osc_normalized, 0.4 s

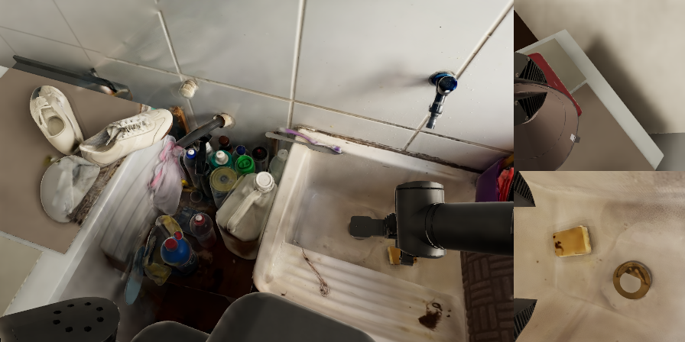R 449 -261 -111, 20 -27 -94, 97 21 15, 89. L 114 740 356, 11 59 -80, 78 -55 -30, 8. Camera 106 32 751, 43 15 -89, 32 -95 0

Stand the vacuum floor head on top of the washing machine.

[0.008, -0.047, -0.215, -0.112, 0.073, 0.081, -0.89, -0.087, 0.321, -0.109, 0.004, 0.009, 0.123, 1.00]
